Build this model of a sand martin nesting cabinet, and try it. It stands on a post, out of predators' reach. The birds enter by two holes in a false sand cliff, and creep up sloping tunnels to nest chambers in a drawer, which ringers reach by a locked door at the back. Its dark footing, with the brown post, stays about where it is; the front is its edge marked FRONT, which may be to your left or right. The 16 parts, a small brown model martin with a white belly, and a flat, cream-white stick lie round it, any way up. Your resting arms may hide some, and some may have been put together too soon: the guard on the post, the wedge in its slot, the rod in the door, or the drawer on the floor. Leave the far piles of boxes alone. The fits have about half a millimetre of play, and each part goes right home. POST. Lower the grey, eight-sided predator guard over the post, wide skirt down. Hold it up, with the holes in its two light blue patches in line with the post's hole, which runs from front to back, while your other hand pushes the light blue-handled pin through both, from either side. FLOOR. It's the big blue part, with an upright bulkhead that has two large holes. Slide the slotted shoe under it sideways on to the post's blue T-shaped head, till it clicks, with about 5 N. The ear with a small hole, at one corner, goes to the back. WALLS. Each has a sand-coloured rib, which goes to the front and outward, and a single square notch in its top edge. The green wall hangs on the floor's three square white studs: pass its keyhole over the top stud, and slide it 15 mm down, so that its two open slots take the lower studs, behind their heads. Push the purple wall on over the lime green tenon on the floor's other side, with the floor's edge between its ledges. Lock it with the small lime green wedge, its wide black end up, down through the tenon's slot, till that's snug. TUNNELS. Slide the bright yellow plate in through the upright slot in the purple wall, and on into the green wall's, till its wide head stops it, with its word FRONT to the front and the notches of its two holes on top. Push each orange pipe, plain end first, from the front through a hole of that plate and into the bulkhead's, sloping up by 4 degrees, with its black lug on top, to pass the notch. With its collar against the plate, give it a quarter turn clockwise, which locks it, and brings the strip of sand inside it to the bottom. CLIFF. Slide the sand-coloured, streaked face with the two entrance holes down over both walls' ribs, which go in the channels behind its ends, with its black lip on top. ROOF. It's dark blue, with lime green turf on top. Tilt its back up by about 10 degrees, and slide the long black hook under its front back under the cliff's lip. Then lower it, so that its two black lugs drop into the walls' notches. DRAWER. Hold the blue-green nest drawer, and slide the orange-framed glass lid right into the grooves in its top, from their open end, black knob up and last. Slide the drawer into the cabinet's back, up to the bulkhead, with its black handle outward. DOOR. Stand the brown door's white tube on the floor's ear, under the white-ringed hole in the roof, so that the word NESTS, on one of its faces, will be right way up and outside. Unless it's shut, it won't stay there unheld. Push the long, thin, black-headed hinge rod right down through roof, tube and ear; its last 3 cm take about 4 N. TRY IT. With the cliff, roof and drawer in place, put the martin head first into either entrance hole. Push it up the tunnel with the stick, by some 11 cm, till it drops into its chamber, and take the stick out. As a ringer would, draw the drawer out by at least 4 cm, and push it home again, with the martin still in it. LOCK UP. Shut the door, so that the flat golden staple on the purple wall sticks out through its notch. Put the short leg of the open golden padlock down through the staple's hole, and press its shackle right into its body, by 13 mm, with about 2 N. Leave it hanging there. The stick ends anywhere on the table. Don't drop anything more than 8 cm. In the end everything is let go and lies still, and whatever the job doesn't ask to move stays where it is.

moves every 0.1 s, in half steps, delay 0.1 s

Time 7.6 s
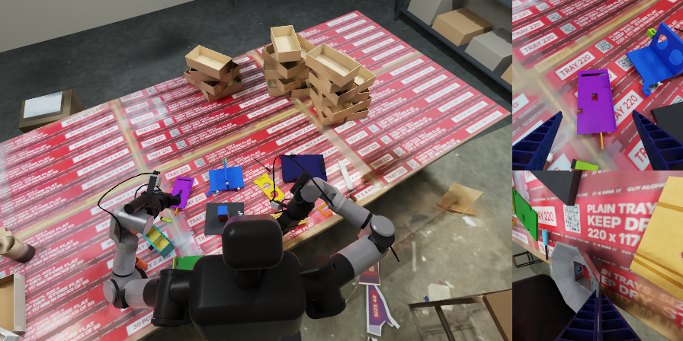C557 R509792357443575465564566538004e594744343 L401764406513564576598503482072e375764313

R478420551511502521497 L475388518489488517495e452342551
R471420574514504529497 L488388523495490518500e466336534
R466422584514504533497 L496390530501490520500
R464424588514504533497 L520394535507496519500
R464424588514504533497 L534394536511500519500e525404542
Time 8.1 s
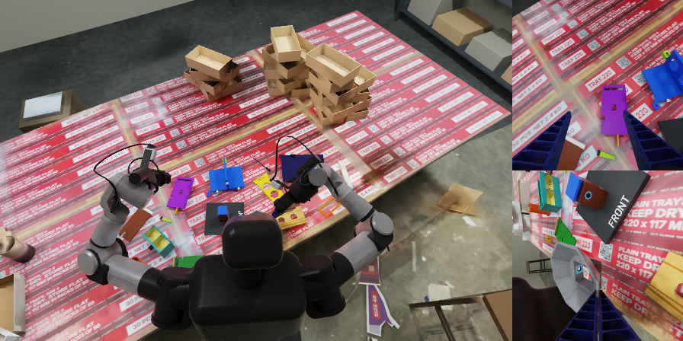C557 R502775373428564474550574545004e592742347 L399739411497567574598516489068e369733326

R464424588514504535497 L549408546517506517500e526426534
R464424588514504535497 L560420552523510516500
R471434572510504529497 L561452546523514510500
R476444558508504525497 L555476538522514506500
R478450553508502523497 L550488534518514505500e502498502
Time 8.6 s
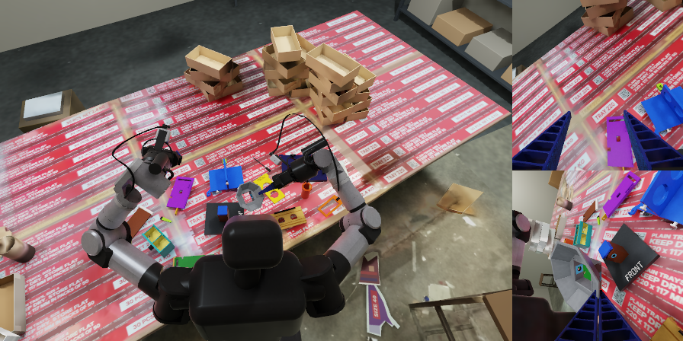C557 R494758394412544484530579554004e583744354 L412719423495552585594531487068e375721336

R484464535505500516497 L537494523512510503500e500490496
R484462535505500516497 L527498520512508505500
R479454545509502521497 L534502526516512505500
R476448552508502523497 L540508529518514505500
R483464537505502516497 L527508520512510503500
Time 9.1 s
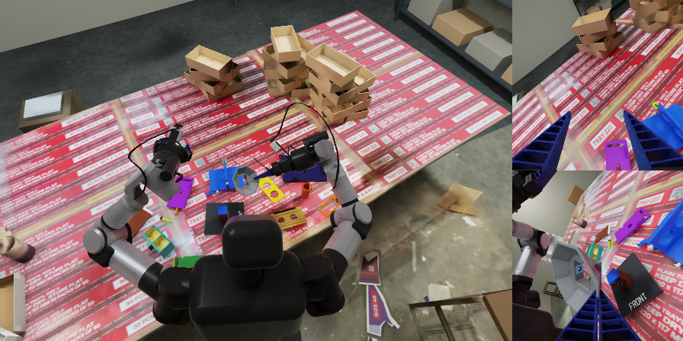C557 R490748406406531488518578559004e576744359 L421717430502539592591536482068e375723336

R491482513500500506497 L530516524516514505500
R496492500 L540520537525520510500
R496494498 L544534535525524512500
R498496498 L540536533525524512500
R496496498 L534536530523524514500
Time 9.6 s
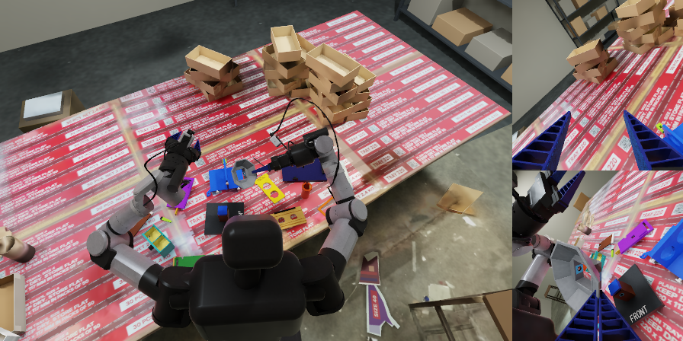C557 R489745410404527489515578560004e573743362 L431721439516519597585548476068e374732335

R496496496 L532538528523524514500
R498498498 L526536528523524514500e499550486
L524540524519524513500
L523534518519526513500
L523532514517528515500
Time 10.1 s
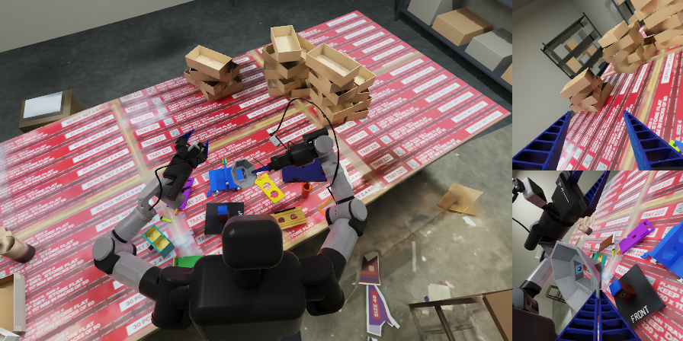C557 R488745409404526489515579560004e573743362 L440728445538501592571564470068e373743331

L522530508515528513500
L522526500513530511500
L525526490509534509500
L523524484508534507500
L524524474506534504500
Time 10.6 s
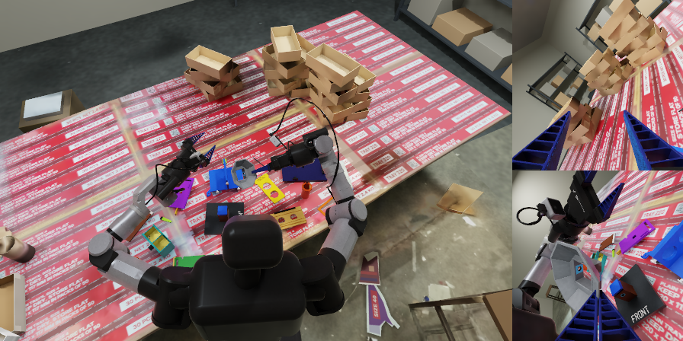C557 R488745409404526489514579560004e573743362 L448735444564495576553575460068e372737331

L524524468502536500500
L523522460500536496500
L519520455498536494500
L519520451497534490500
L518520449497534488500
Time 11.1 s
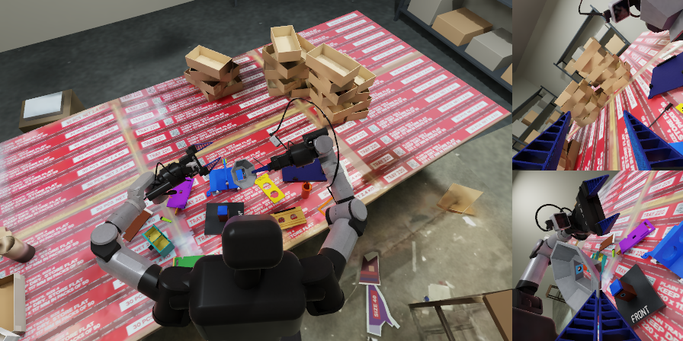C557 R488745409404526489514579560004e573743362 L455740432586490550540573445068e374732334

L516522445495534486500
L512522445493532485500
L508522442493530483500
L508522440491530481500
L502518466495516490500
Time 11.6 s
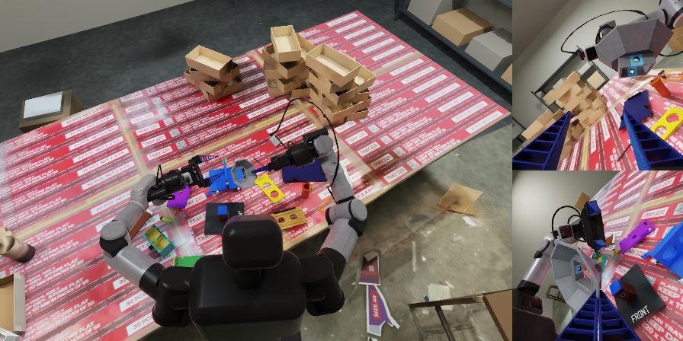C557 R488745409404526489514579560004e573743362 L459744417595478522531565431068e377738338

L504514472497512490500
L507510462495518486500
L507512462493518487500
L501508480496510494500
L509504491498506496500
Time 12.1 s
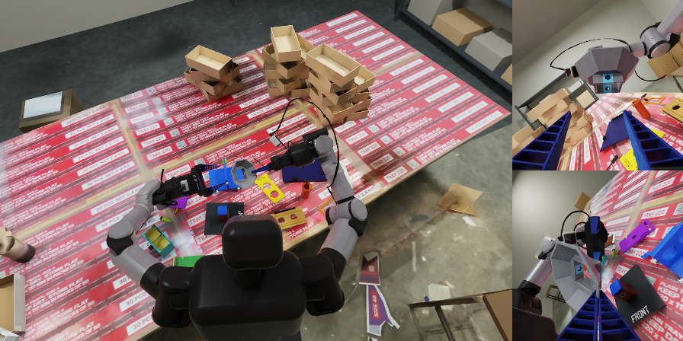C557 R488745409404526489514579560004e573743362 L460747408595469509527559424068e380743340

L517500491498504498500
L519498489498504498500
L515498491498504498500
L512498495498504498500
L510498495
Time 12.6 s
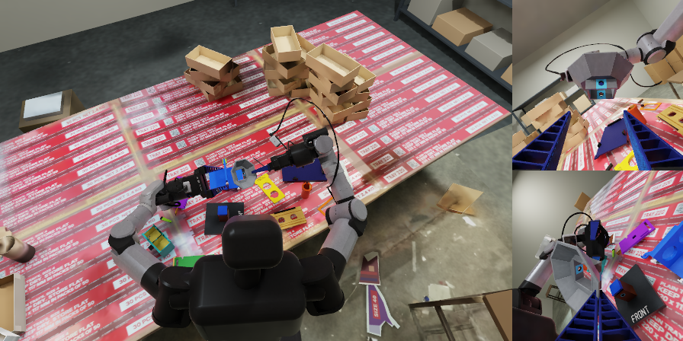C557 R488745409404526489514579560004e573743362 L463747405594467506525557422068e381745341

L510498495500504498500
L510498495e504514500
L510498495500502498500
L504496496
hold
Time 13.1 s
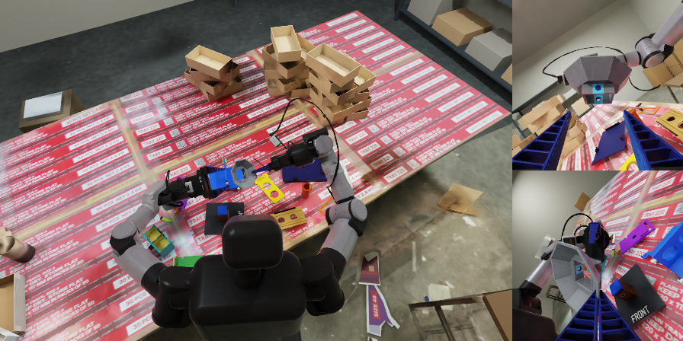C557 R488745409404526489514579560004e573743362 L466746404594466504524557421068e381747341

hold
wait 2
L518494501498500498500
L532490502498500496500
L524492498
L520492499
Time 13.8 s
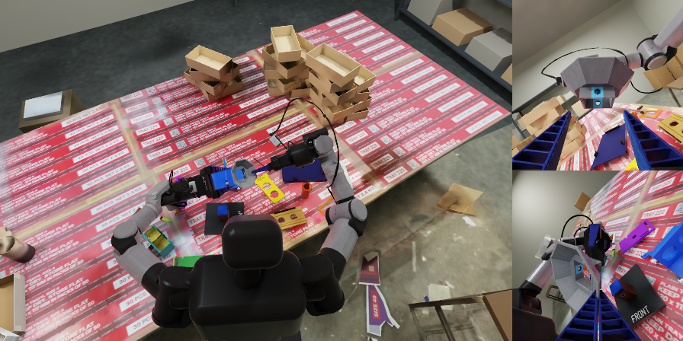C557 R488745409404526489514579560004e573743362 L469745404593464504525556421068e382747342

L522490502
L520490499500500498500
L516492499
L514494499
L512494499
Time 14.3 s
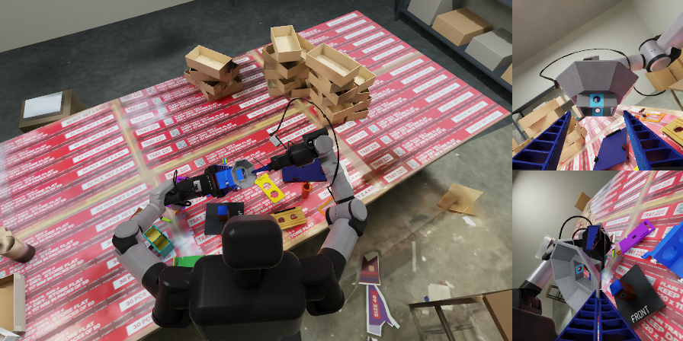C557 R488745409404526489514579560004e573743362 L474744404593463505526555421068e383748342

L508494501
L508494501
L508494501
L510494499
L510494499
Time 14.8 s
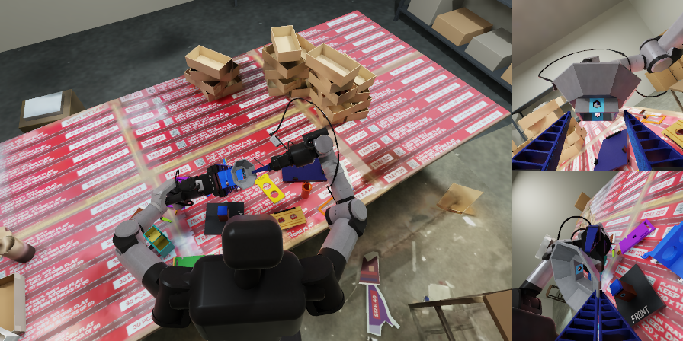C557 R488745409404526489514579560004e573743362 L476743405593463505526555421068e384747343

L508496499
L504496500500502498460
L502498500500502498460
L500500502500500500460
L500500500500500502460
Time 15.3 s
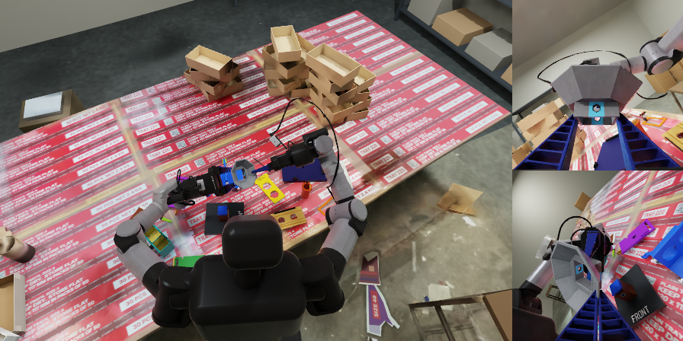C557 R488744409404526489514579560004e573743362 L477742404593462504526555421048e384748344

L500500500500500500460
L500500500500500500460
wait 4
R500500500500500500521
R500500500500500500521
R500500500500500500515
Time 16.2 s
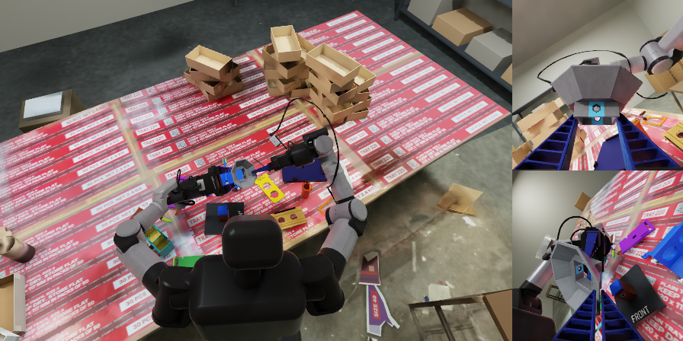C557 R488744409404526489514579560015e573743362 L477742404593463504525555421048e384748344

hold
hold
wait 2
R516496501
R534490502
R550476502498502496510
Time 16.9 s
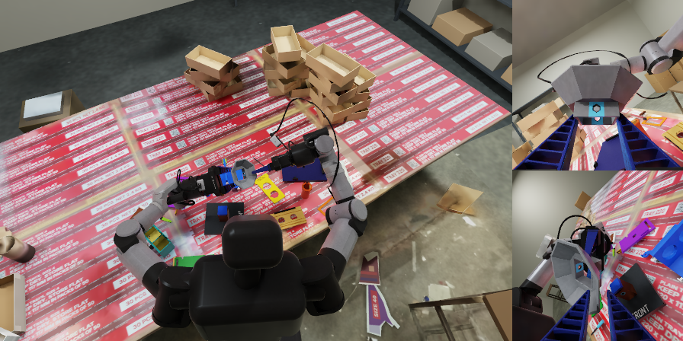C557 R491744409404526488514579560024e573741362 L477742404593463504525555421048e384748344

R553468494497502490510
R522460475492502477506
R489458461488502467500
R471462450491500463500
R472468448491502463500
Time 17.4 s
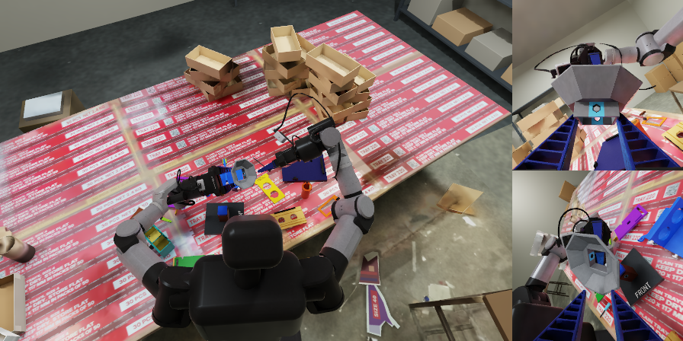C557 R495736403410542487530579553034e576732361 L477742404593463504525555421048e384748344

R470478442490504465500
R468484440492504467500e494440498
R481492461498502478500e496454496
R479494460498502478500
R472496448492506473500
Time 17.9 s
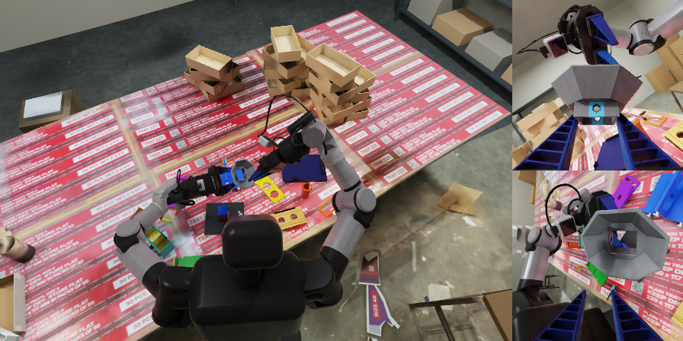C557 R488731390424564486553572545034e573718362 L477742404593463504525555421048e384748344

R473494452496502478500
R477498454498504478500
R472500446494506474500
R472500448496502478500
R473510450496504478500e472456496
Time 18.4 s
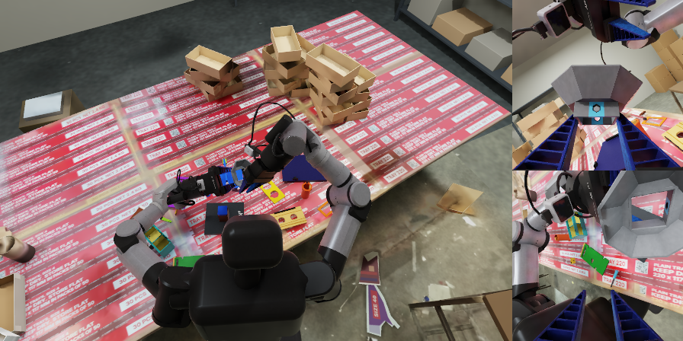C557 R481730377439578485569561538034e566709363 L477742404593463504525555421048e384748344

R472518444496506474500e466452496
R475516452498504476500
R475526456498504478500
R477540454496506476500
R475544454498504476500
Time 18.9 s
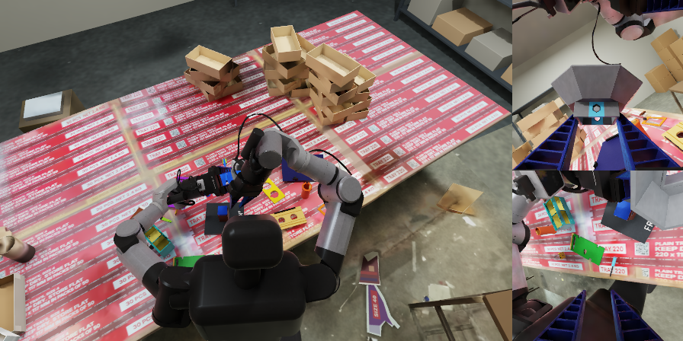C557 R474736365456589484583547531034e557702363 L477742404593463504525555421048e384748344

R479548460498504478500
R481554463497506480500
R482560465497506480500
R490538477499502488500
R491540481501502488500
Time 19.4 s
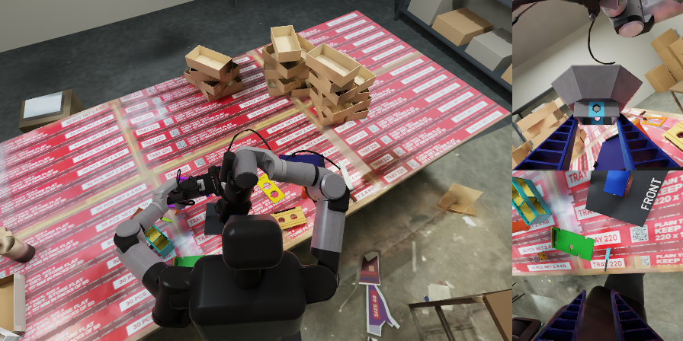C557 R469748355473595483591531526034e546701365 L477742404593463504525555421048e384748344

R487554479501506486500
R486566471499504482500
R493542483499502490500e471520508
R493544485499502490500e475526510
R491558483499504488500
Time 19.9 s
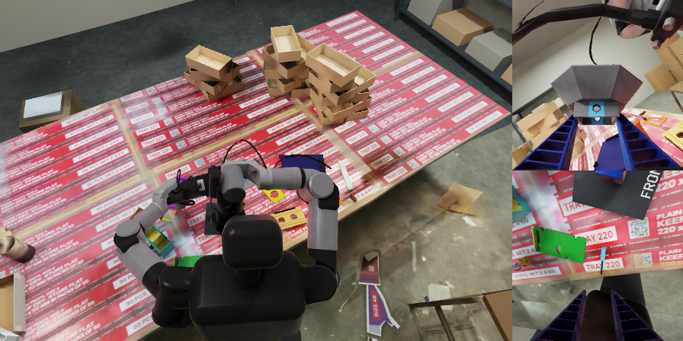C557 R466761350483597483595520523034e539704366 L477742404593463504525555421048e384748344

R492570477499504486500
R495544488499504492500
R495544488499502492500
R493558487501504488500
R493566483499504486500e464540505
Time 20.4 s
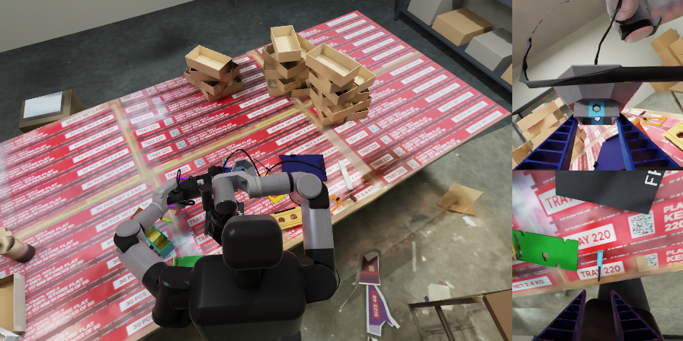C557 R464775346492598483597511520034e532709367 L477742404593463504525555421048e384748344

R495544492499504492500e478534504
R497536492498504494500
R496536494500504494500
R497534492
R496526496500502496500
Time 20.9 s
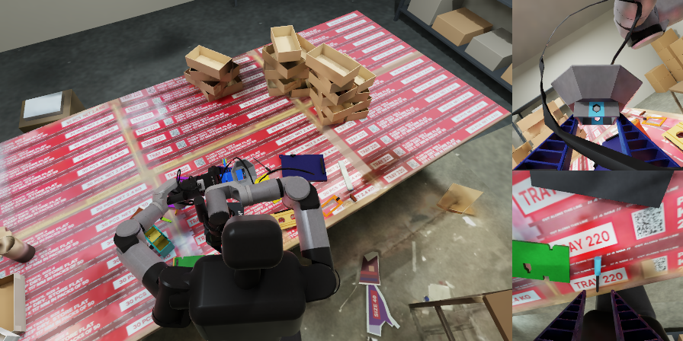C557 R463786343499599483598504518034e525715368 L477742404593463504525555421048e384748344

R498522496
R498518498500502496500
R498514498
R498512498
R498512500500502498500
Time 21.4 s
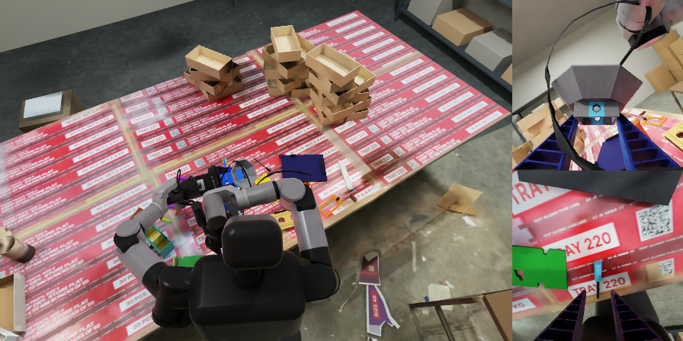C557 R462791342502599483599501517034e523717368 L477742404593463504525555421048e384748344

R498512498
R498510498
R498508500498502498500
R500506500
hold
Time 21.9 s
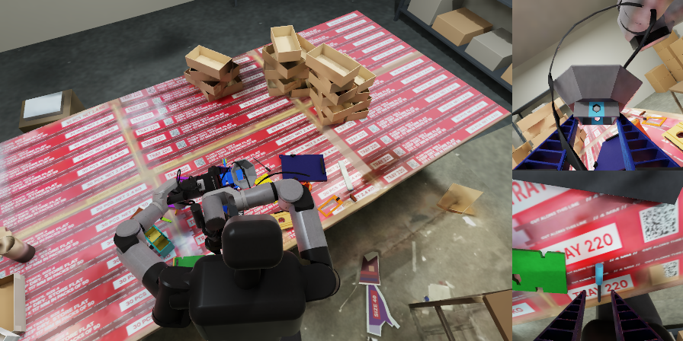C557 R462793341503599483599500516034e521718367 L477742404593463504525555421048e384748344

hold
hold
R502518498
R502532498
R500526496
R500520498
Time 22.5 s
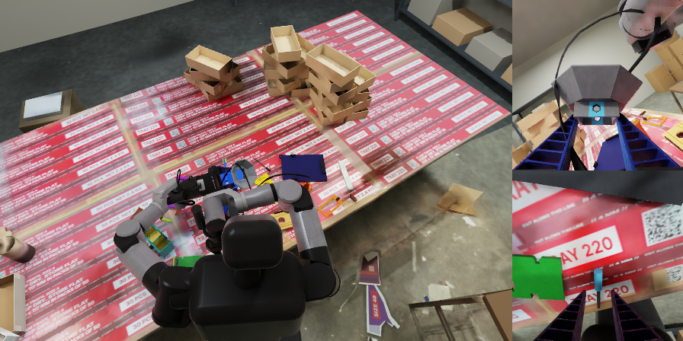C557 R462798341504598483599499516034e521720368 L477742404593463504525555421048e384748344

R500520498
R500520498
R500512498
R500510498
R498510498
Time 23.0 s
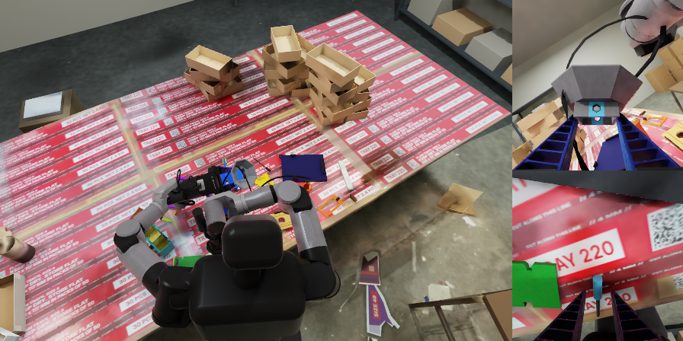C557 R462801341504598483599499516034e521722368 L477742404593463504525555421048e384748344

R498510498
R500510500
R500512500
R500512498
R498506498500500500466
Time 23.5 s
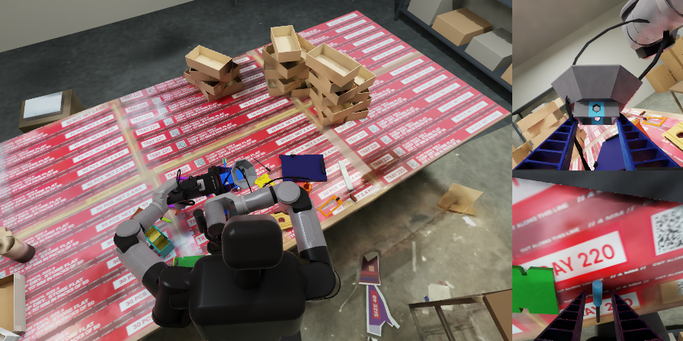C557 R462804341504598483599499516034e521724368 L477742404593463504525555421048e384748344

R498502500500500500466
R498500502500502502480
R500500502500502502490
R500500500500500500490
R500500502502500500490e498492498
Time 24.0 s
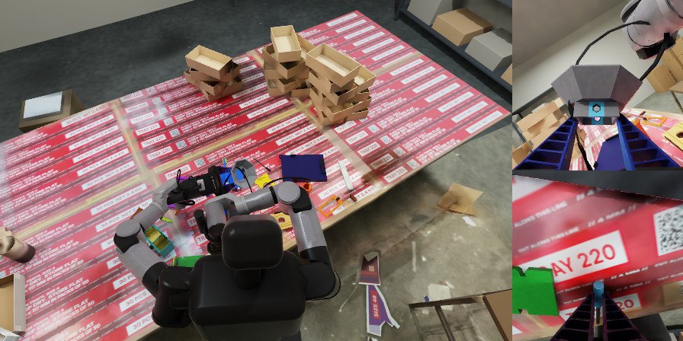C557 R462804340503598482599500516011e521724368 L477742404593463504525555421048e384748344

R498500502
R500500500
hold
hold
hold
